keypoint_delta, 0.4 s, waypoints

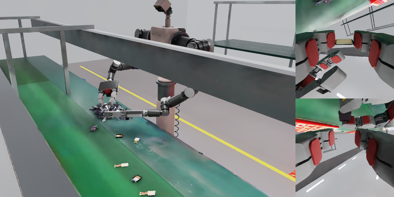R -296 664 1711, 1 30 -95, 99 -16 -4, 56. L -294 728 1676, -100 3 3, -5 -37 -93, 39. Base. Camera 855, 0 34 94, 100 0 0

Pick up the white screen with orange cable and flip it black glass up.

R498507494503500501494503501 L499499500501500504501497496 B500500500
